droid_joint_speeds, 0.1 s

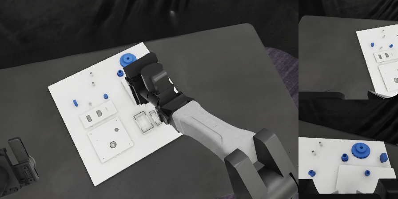R joints 18 118 79 6 0 0, 524 -81 57, 79 26 -55, 31 -95 0, 34. L joints 1 74 72 -43 0 -1, 334 255 206, 71 1 -70, 2 -100 1, 73. Camera 159 -2 780, 40 -13 -91, -29 -96 1

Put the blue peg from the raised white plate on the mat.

[0.00, -0.01, 0.01, -0.01, 0.01, 0.01, 0.54, 0.00, 0.00, 0.00, 0.00, 0.00, 0.00, 0.01]
